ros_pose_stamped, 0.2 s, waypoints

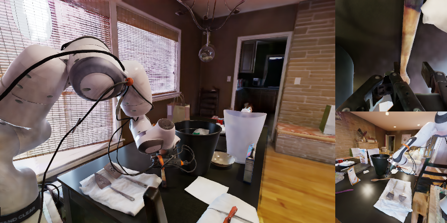R 596 -9 61, 32 38 -87, -76 65 0, 39. Camera 19 -610 556, 69 69 -21, 71 -71 1
pose: {position: {x: 0.5963, y: -0.0091, z: 0.0612}, orientation: {x: -0.405, y: 0.877, z: 0.108, w: 0.235}}
gripper: {position: 0.0391}

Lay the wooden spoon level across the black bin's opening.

pose: {position: {x: 0.5956, y: -0.0080, z: 0.0600}, orientation: {x: -0.405, y: 0.877, z: 0.109, w: 0.234}}
gripper: {position: 0.0390}
